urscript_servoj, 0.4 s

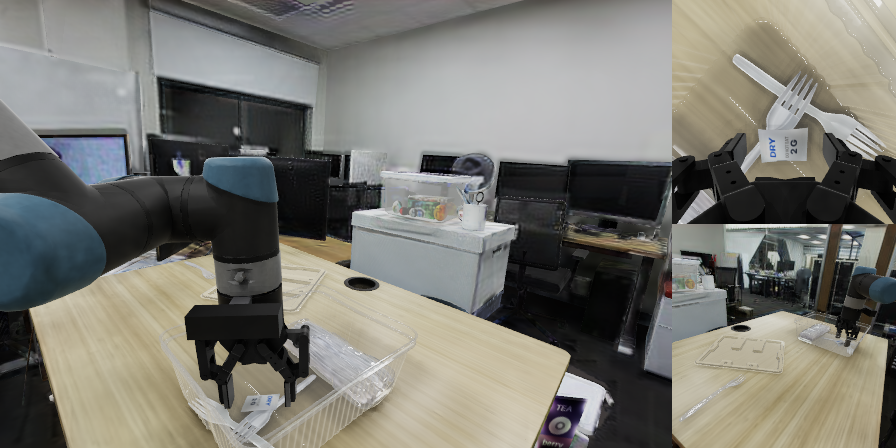R joints -235 -78 124 -140 -90 88, 387 -310 25, 4 -5 -100, -61 79 -7, 68. Camera 141 -596 340, 79 57 -22, 59 -80 5
servoj([-4.0934, -1.3547, 2.1673, -2.4486, -1.5658, 1.5310])
rq_move(51)

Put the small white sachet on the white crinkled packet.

servoj([-4.0934, -1.3527, 2.1646, -2.4479, -1.5661, 1.5310])
rq_move(171)
